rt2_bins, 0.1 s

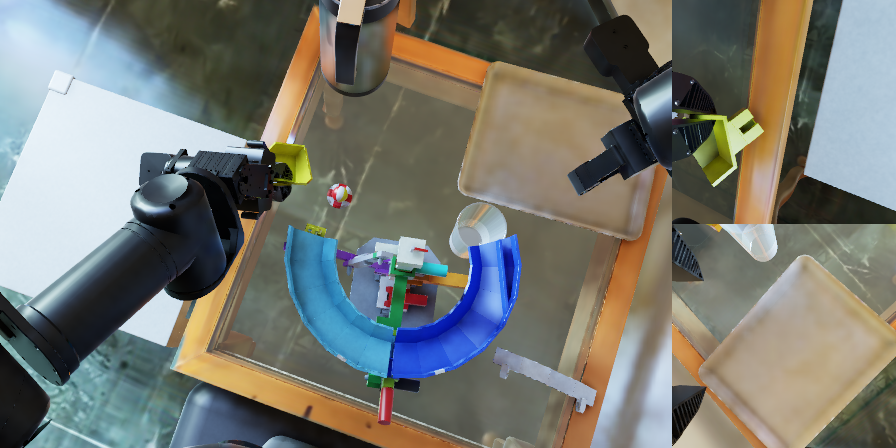R 504 -230 202, -1 1 -100, 72 -70 -1, 82. L 396 172 47, 29 -22 -93, 95 21 25, 3. Camera 172 16 1086, 18 6 -98, 31 -95 0

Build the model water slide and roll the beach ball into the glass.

0 128 128 128 128 128 128 35 128 131 133 127 129 137 255
